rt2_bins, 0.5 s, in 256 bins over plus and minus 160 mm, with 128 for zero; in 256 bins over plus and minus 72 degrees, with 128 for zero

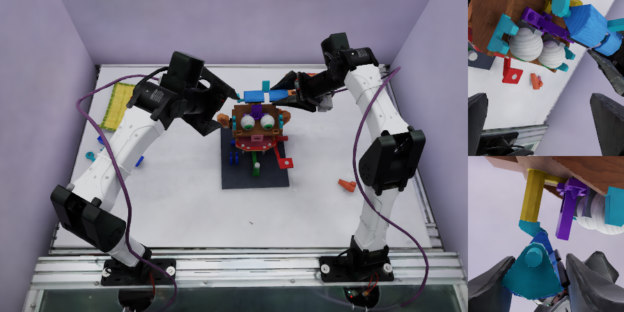R 417 -83 253, 11 72 -68, -97 -6 -21, 38. L 339 60 297, 56 -42 -71, 49 -53 69, 81. Camera -164 54 954, 49 -2 -87, -2 -100 1

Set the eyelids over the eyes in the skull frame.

0 95 140 111 126 131 128 255 128 128 128 128 128 128 0
